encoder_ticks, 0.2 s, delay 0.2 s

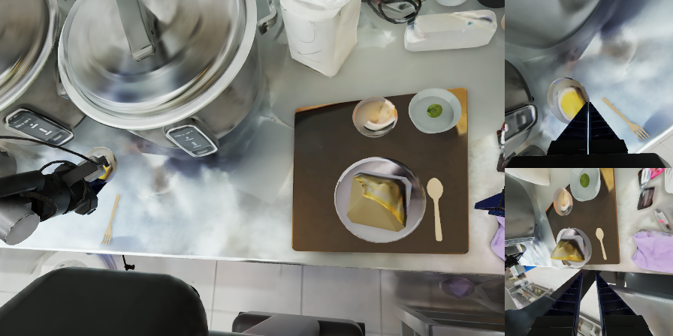R joints 36 -97 -36 -92 -131 79 -87, 278 -414 191, 18 47 -86, -21 -84 -50, 26. L joints 10 79 2 -124 62 60 114, 343 382 64, 42 -8 -91, -78 -55 -31, 5. Camera 158 -197 851, 26 24 -93, 6 -97 -23
2452,945,1637,997,558,2942,1057,26,2158,2949,2075,642,2753,2726,3343,5

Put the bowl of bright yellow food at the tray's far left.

2452,945,1637,997,558,2942,1057,26,2195,2951,2101,601,2737,2731,3319,0
